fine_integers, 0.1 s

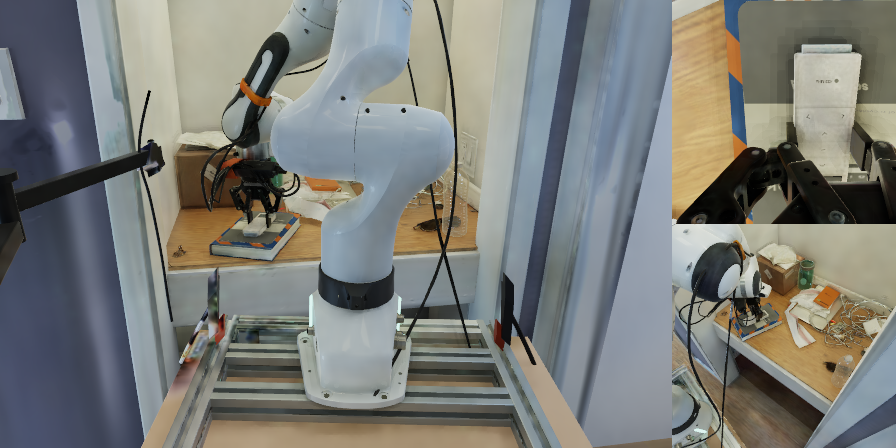R 484 240 49, -2 -2 -100, 18 98 -2, 44. Camera -694 19 506, 93 2 -36, 2 -100 0
48377,23976,4913,-2819,-31094,349,4436

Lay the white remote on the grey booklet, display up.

49097,24469,4781,-2854,-31262,3,5834
